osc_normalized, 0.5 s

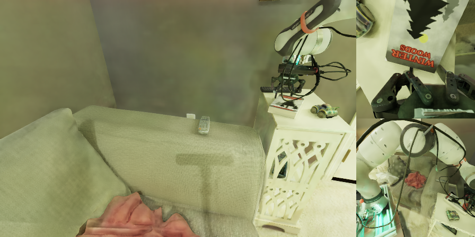R 642 -376 15, -1 1 -100, 86 50 0, 61. Camera 288 502 391, 71 -48 -51, -58 -81 -5

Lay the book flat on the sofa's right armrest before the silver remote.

[0.006, 0.026, 0.000, -0.001, 0.002, 0.040, -0.41]
